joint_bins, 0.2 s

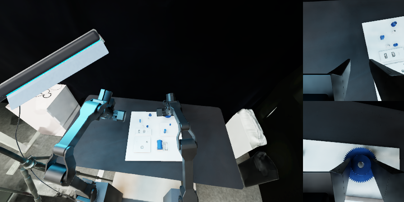R joints 9 133 111 -40 0 0, 553 -158 51, 46 7 -88, 17 -99 0, 29. L joints -9 93 92 -61 -1 -3, 386 189 212, 46 -6 -89, -11 -99 1, 32. Camera -44 -67 861, 66 4 -75, 7 -100 1

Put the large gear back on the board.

127 129 127 129 127 128 0 128 128 128 128 128 128 95
